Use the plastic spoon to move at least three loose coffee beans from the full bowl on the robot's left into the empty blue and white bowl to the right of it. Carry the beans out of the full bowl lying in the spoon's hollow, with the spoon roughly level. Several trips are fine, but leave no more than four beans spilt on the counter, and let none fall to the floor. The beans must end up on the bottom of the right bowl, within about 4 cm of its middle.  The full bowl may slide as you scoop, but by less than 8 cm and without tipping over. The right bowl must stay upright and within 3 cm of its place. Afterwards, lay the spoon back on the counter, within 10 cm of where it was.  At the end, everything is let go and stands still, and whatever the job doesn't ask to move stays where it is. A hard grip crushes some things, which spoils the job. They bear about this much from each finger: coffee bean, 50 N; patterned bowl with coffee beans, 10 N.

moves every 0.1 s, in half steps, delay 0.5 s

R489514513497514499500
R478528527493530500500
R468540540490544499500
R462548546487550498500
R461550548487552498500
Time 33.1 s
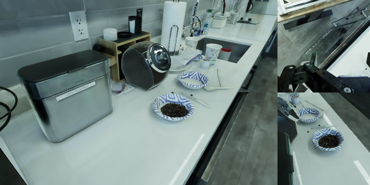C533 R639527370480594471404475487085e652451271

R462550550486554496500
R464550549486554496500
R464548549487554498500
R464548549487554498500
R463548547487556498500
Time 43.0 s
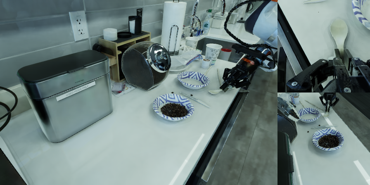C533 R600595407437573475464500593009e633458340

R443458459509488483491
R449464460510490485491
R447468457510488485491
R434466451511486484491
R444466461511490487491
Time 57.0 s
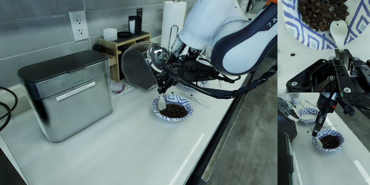C533 R525582380473594523411485457009e616451318

R524510498477496488491
R524510498477496488491
R521508497481496491491
R519504496487496494491
R517502497493494495491
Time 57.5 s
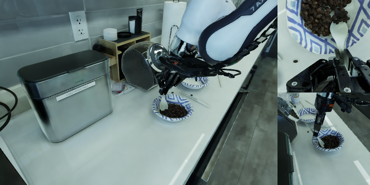C533 R526584380478597513409484461009e616452319

R519500496494494497491
R519500496495494496491
R519500496495494496491
R517500497495494496491
R515500498
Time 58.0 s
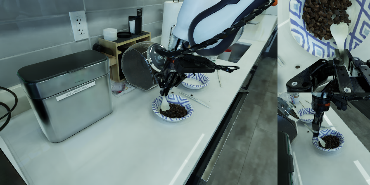C533 R527585380481598506408484463009e616453321

R510498501
R505496501
R504496502
R504496502
R502496503
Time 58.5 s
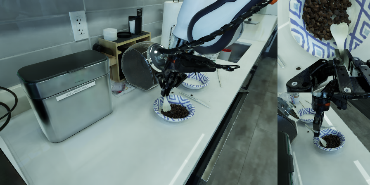C533 R528585379482598503409484461009e616453322

R502496503
R501496502
R501496502
R501494502
R501494502
R501494502
R502496499500502500491
R503498494500504500491
R504498491
R504498486
R504498484
R504500479
R501500481
R499498482
R498498485
R496498486
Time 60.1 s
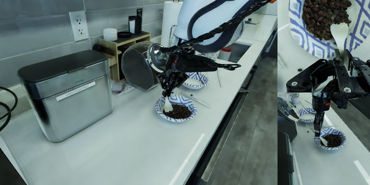C533 R530586379483599502409485461009e616452322

R495498487
R495498487
R495498487
R494498490
R493498495
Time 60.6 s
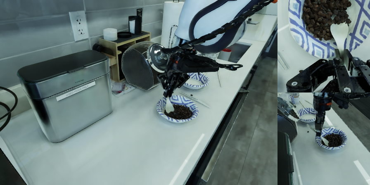C533 R530586378483599502409485461009e617452321

R493498500
R493498504
R494498506
R495498507
R497498506
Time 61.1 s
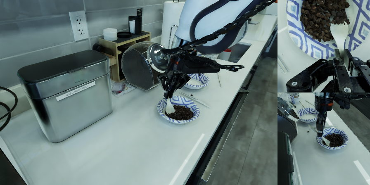C533 R530586376484599501409485462009e617452320

R496498505
R498498504
hold
hold
hold
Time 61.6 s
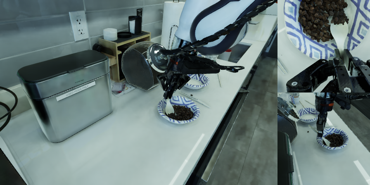C533 R530586376483599502409485462009e617452320

hold
hold
hold
hold
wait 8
R501500502497500499491
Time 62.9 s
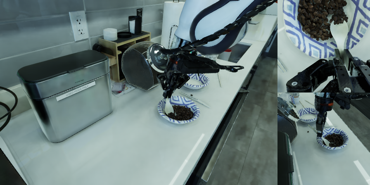C533 R530585377482598502409485462009e617452320

R501498502494500497491
R504492502491504496491
R503488505487508494491
R510486508482520492491
R513486511473532490491
R517492509472538491491
R516498507473538493491
R514504504475536494491
R514508501475536494491
R515510498474536495491
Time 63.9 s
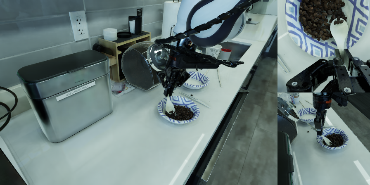C533 R531583378486599496405485471009e617452320

R517510497472538496491
R518510499470538497491
R520510498470538497491
R519510496470538497491
R518510494471538498491
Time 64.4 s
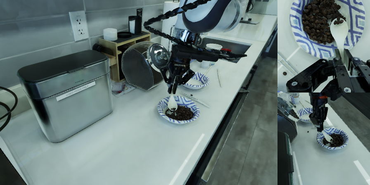C533 R535582379488598484401487495009e618452322

R518510492469536499491
R518510492469536499491
R518508492470536501491
R518508492472536503491
R519506489472536503491
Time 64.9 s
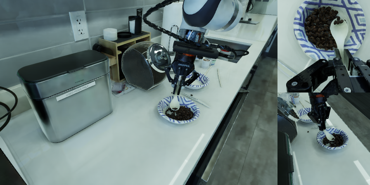C533 R539583378483594471403489520009e618453325

R521508485472536503491
R522506482476534502491
R521506481478532501491
R521504481479530503491
R522502478480528502491
